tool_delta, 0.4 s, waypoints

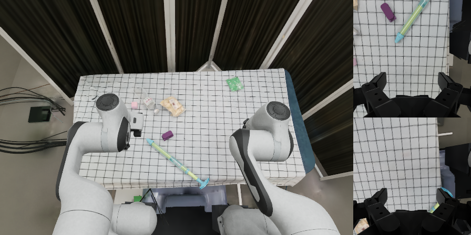R 294 876 266, -2 100 2, -11 2 -99, 83. L -211 882 290, -1 100 0, -3 -1 -100, 85. Camera 1166, 0 92 40, 100 0 0

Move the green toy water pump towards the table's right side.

R433509537500500513492 L440471543500500500500
